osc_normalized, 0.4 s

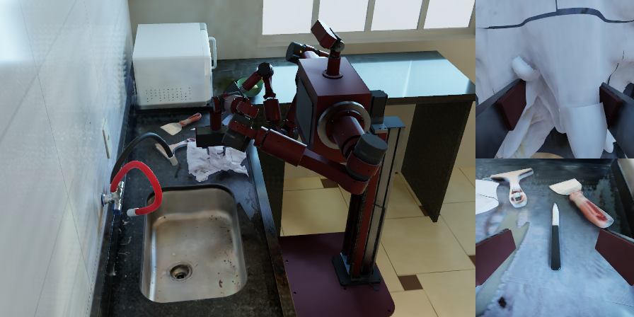R 370 -450 229, 74 14 -66, 18 -98 0, 92. L 406 -151 203, 0 -28 -96, -100 0 0, 58. Camera 502 1559 1351, -9 -82 -56, -99 11 0

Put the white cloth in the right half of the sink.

[0.000, 0.000, 0.000, 0.000, 0.000, 0.000, -0.99, -0.009, -0.025, 0.049, -0.027, -0.001, 0.003, 1.00]
